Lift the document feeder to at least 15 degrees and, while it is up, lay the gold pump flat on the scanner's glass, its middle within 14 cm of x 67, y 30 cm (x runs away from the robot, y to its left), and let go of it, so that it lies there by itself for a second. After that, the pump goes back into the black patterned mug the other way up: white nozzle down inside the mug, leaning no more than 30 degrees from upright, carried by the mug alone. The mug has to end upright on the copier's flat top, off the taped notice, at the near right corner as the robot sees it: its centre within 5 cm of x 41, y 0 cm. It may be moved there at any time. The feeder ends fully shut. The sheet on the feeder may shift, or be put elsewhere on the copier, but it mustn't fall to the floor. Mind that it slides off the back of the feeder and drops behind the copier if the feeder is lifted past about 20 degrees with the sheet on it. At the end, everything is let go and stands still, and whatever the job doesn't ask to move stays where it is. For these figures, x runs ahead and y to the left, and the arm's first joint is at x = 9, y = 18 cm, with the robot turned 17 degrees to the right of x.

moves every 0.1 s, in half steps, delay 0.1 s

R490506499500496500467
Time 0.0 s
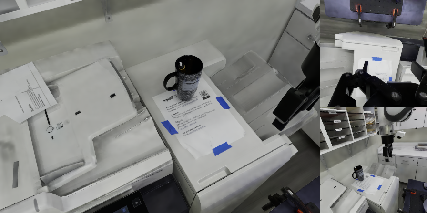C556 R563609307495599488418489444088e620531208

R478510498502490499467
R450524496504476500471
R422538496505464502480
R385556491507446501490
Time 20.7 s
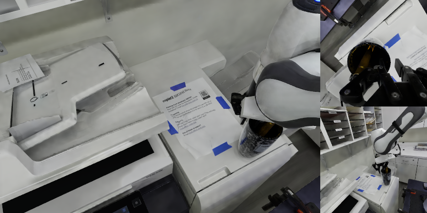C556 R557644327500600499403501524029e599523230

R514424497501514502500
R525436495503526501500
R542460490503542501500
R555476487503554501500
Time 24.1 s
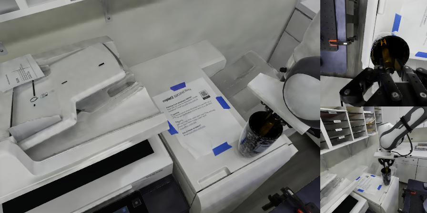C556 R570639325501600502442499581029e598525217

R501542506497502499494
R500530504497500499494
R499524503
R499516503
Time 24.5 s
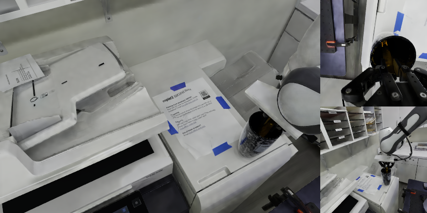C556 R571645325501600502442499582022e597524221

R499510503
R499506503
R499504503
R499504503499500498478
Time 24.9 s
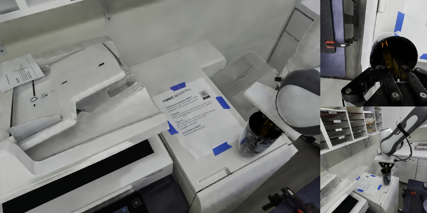C556 R571647325501600501442499582022e597524223

R499504503499500498478
R499502503499500498480
R499502503499500498480
R499502503499500498480
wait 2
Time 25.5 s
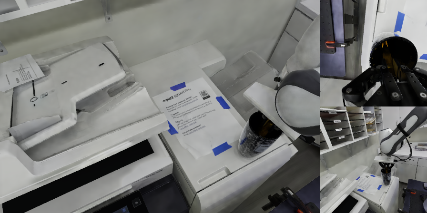C556 R571647325501600501442500582020e597523223

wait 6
R502486499
R502470499
R502424499
R503380496
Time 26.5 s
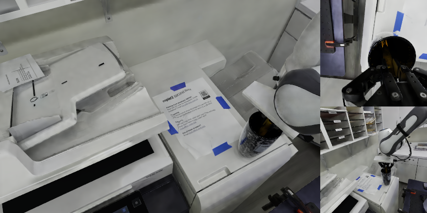C556 R570646326502600501442500582020e597524223

R504338495
R507314492
R509312488
R510320485
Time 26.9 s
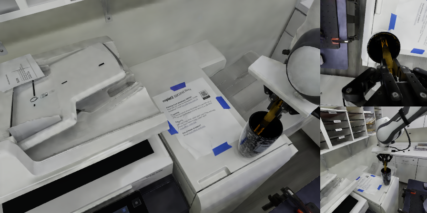C556 R569627328502600501442501582020e598525216

R507350484499498503490
R504376486496498505490
R487422489488496511490
R470454492482494517490
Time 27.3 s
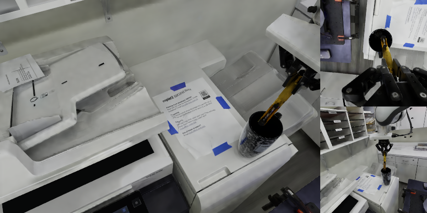C556 R569606327502600502443499582020e599527210

R433494499469492531490
R400522506458488544490
R377556514451484551490
R365582521448482555490
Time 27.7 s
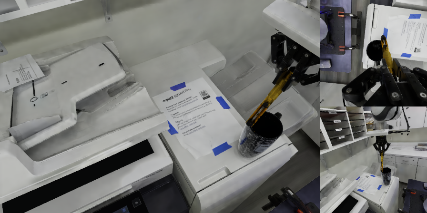C556 R560606327489599490443502582020e599525219

R367598525449482552490
R371606527452482550490
R375606531458484547490
R379604534463484544490
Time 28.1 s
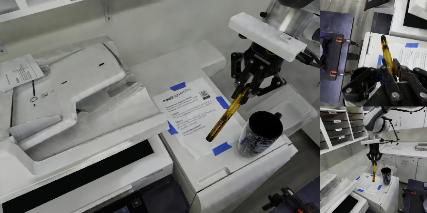C556 R542623329469588465437508577020e596523243

R381602537466486542490
R382600539468488541490
R378596541468488541490
R376590540469488543490
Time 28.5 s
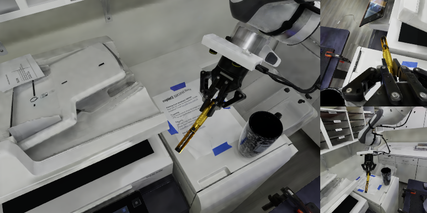C556 R526641332456573448432510573020e589530269

R369580537467488544490
R367574536467488544490
R371560536468488541490
R378548537471488539490
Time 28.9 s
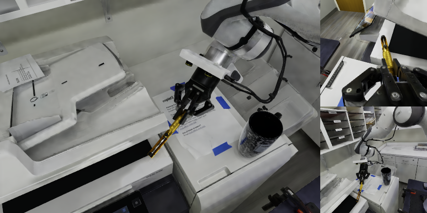C556 R508657335446555436428510569020e582546291

R398532530477490533490
R413522524483492528490
R430514505491494521490
R438508487495496516490
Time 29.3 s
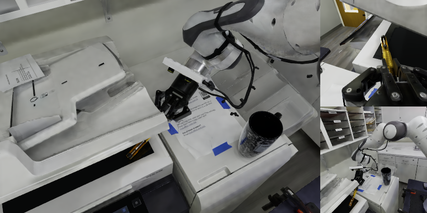C556 R494666337442539428425509566020e578563304

R442506471498496513490
R446508461500496509490
R454510466504498507490
R461510471506498506490
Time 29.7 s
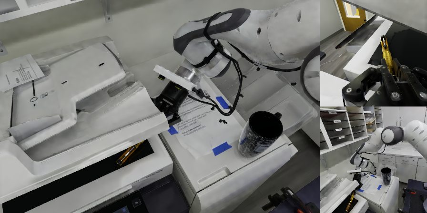C556 R486670333442534426424509564020e575568306

R471508477506500506490
R479506482506500506490
R483504487506502506490
R487506489505502504490
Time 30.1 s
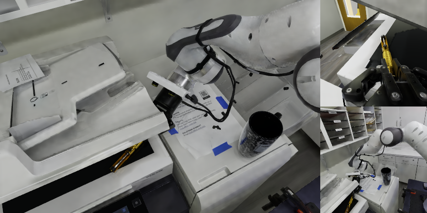C556 R482672329443534425423508563020e573569306

R489504492505502504490
R490502494506502503490
R491500496506500503490
R494498497506500503490
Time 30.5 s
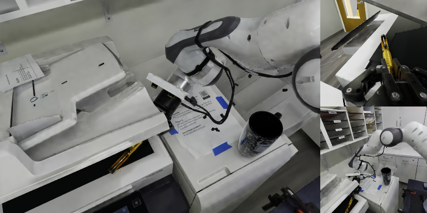C556 R482673329442533425423509563020e572570306

R494498497506500503514
R494498497506500503513
R495498498506500503513
R499496498505500502506
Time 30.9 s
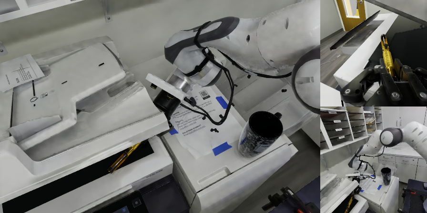C556 R481673328442534426423507564026e572570306

R503494498
R507492501
R507492501
R504494500
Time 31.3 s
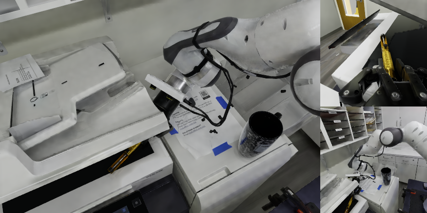C556 R480673328442535427423505564033e571569305

R502498499
hold
hold
hold
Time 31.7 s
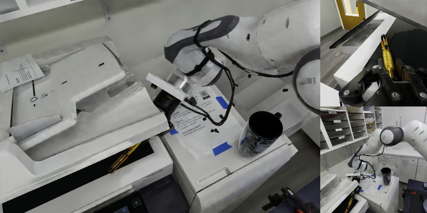C556 R481672328442535427423505564033e571568305

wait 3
R507494512
R515488522
R534478545
R553466562
R570454550503496496500
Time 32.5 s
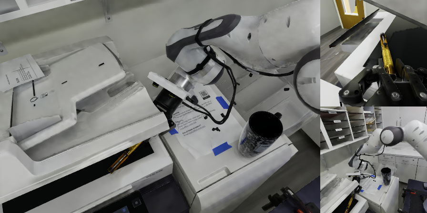C556 R483672331441536428424505565033e572567305

R582450532505494493500
R594444500511490487500
R600438474517488481500
R616424446525484475500
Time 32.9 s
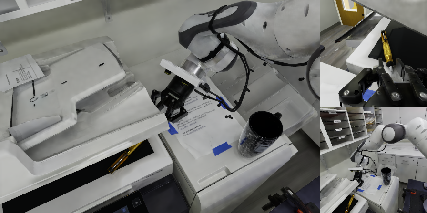C556 R493667338442541430424504565033e576562303

R631412431531482469500
R632406421538482465500
R628404414543482462500
R611406408545480461500
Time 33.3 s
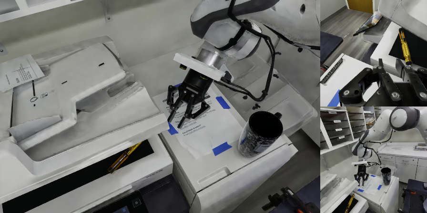C556 R509655332454558432419505559033e580545289

R596410405545480458500
R571416407544480457500
R554422412546482456500
R532432418546482456500
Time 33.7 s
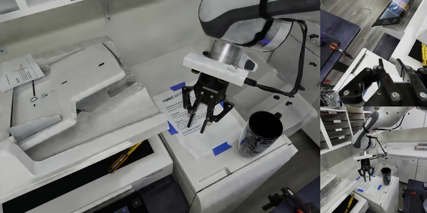C556 R521641320474578443413508550033e586529265

R517440424547482457500
R499454429548480459500
R487464436549480461500
R474480441551482464500
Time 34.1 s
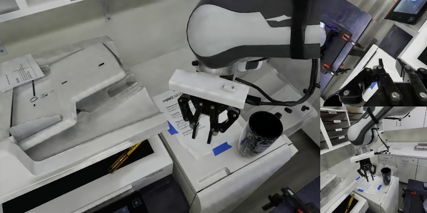C556 R522632309494590457410514542033e591523247

R462492445553482468500
R452506451554482474527
R445516455556482478527
R437528462556484482524
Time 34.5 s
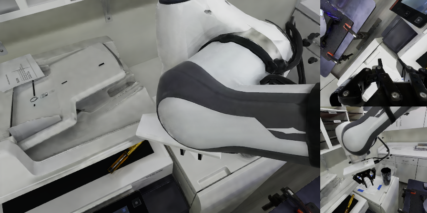C556 R514631297513598485408518535040e592523236

R430536466558484485515
R423548473560484492507
R413558476560484496500
R402572484560484501500
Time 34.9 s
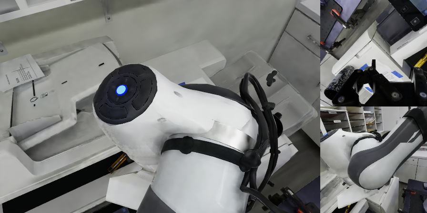C556 R504636291520597516406514530060e590523234

R392582492560486505500
R386590505553488509500
R379592513548490512500
R380584524536496514500
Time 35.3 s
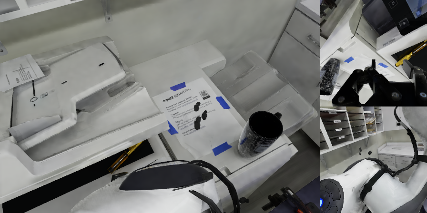C556 R492647289516586549403504524060e580525241

R387574532530500513500
R395562538524504510500
R403554543521506509500
R410546544518506508500
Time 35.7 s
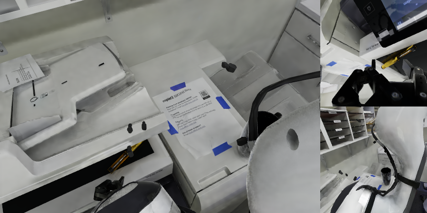C556 R481658291510579561402497520060e567530254

R414544544518506508500
R428534539516506507500
R439526530513506507500
R453512522509504504500
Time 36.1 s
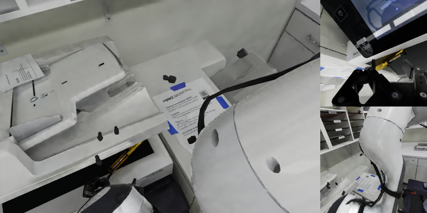C556 R472666296509574567403492521060e557538262

R464502518507504505500
R472496516506504503500
R477492515506504503500
R477492513506504503500
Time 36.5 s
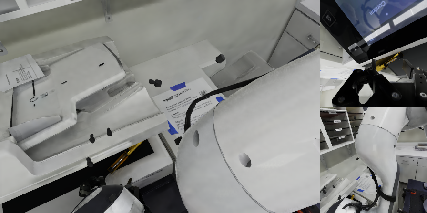C556 R469667297509573567403492522060e554541263

R479494512506502503500
R483498510
R490502506
R495502503
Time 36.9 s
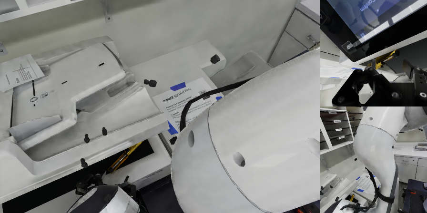C556 R467667299508572569403490522060e553542264

hold
hold
hold
hold
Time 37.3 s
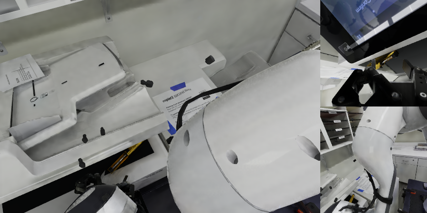C556 R466667299509571569403490523060e552543264

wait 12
R501504511
R499510519
R496518534
R493528548
R491534549
R488540544
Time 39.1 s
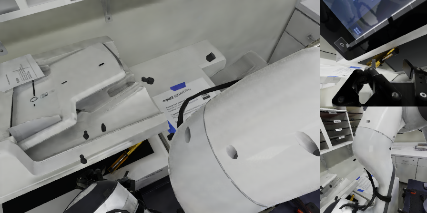C556 R467667303509570571403490522060e552543265

R484542537494500501500
R484544532492500502500
R483542528492498502500
R483538523492498502500
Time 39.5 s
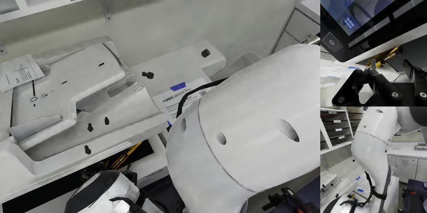C556 R468669309510569571403490523060e551545267

R482532517494498501500
R483528510494498501500
R481524506494498501500
R482522505494498501500
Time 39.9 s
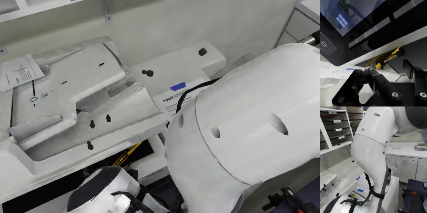C556 R468671311510570571403490523060e551546268

R482522505494498501500
R484522504494498501500
R486520503494498501500
R490514503
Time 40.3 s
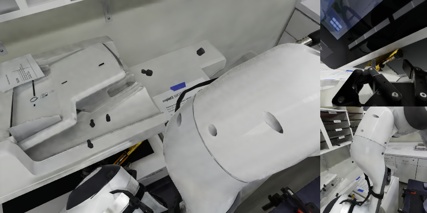C556 R467673311509571570403490524060e550547269

R494508501
hold
hold
hold
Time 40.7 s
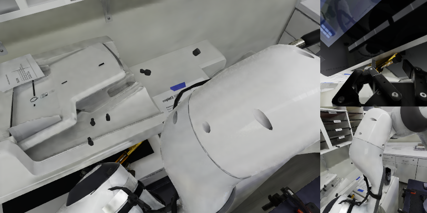C556 R466674311509572569403490523060e549548270

hold
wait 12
R502500499
R502504499
R502504499500500500460
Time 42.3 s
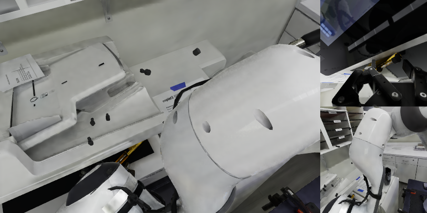C556 R465674311509572569403490523060e549548270

R502504499500500500460
R502504499500500500460
R502504499500500500460
R502506499500500500462
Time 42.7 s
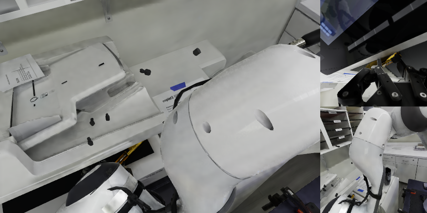C556 R465674311509572569403490523034e549548270

R502506499500500500471
R502506499500500500481
R502506499500500500486
R503504501500500500486
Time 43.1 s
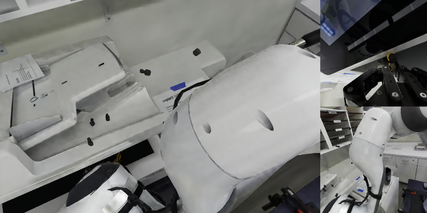C556 R465674311509572569403490523014e549548270

R503504501500500500486
R502504499
R502504499
R503504501
R502504499
R502504499
R503504501
R503504501
R503504501
R502504499
R502504499
R502504499
R502504499
R501496493
R501486486
R507472464
R513458442
R532440431498498501490
R550424433497496499490
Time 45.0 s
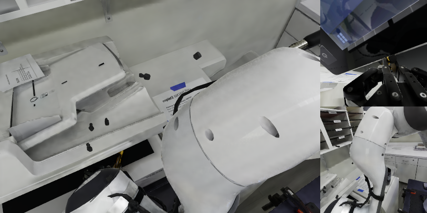C556 R466673306508572569403491521014e550546268

R572412444496492497490
R586406454493490495490
R609396461484486493490
R626386463479484491490
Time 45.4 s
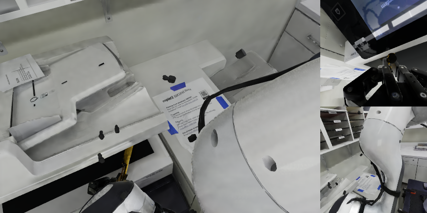C556 R472666297506574567402492518014e557538261

R640374472471484489490
R650366477465486487490
R646362491462488489490
R641364501460490490490
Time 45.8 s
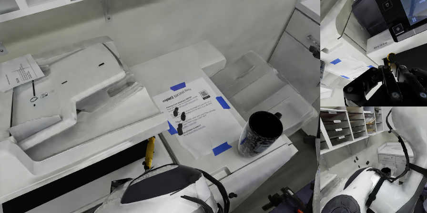C556 R491651291509587549401503513014e580525243

R628370511457492492490
R620378513454494492490
R613382512448496490490
R604386513447496491490
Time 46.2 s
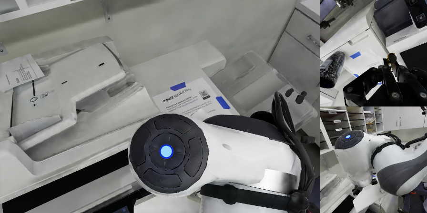C556 R510633294511595528401509510014e601523226

R596382515446496494490
R590376518448496497490
R590374521450498501490
R592374524452498504490
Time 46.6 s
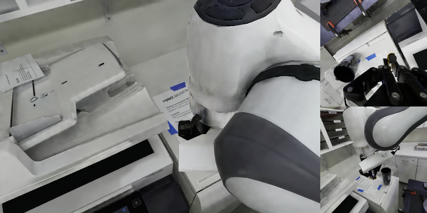C556 R526618299513599503401512507014e610524223

R595382527451498507490
R599390529450498510490
R602408530449500511490
R601424533447500512490
